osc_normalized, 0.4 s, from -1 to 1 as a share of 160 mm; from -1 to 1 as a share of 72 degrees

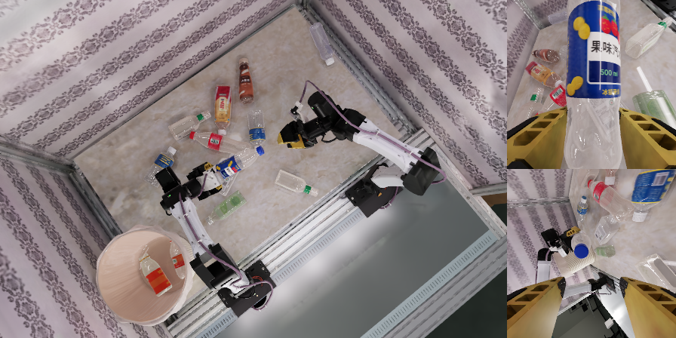R 296 -97 228, 22 84 -49, -30 -42 -86, 69. L 369 150 139, 5 -78 -62, -96 13 -24, 54. Camera 148 148 1368, 12 -9 -99, -61 -80 0

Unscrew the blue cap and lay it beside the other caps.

[0.021, 0.054, 0.038, 0.043, 0.033, -0.025, -0.50, -0.001, 0.001, 0.002, 0.003, -0.001, 0.002, 0.73]
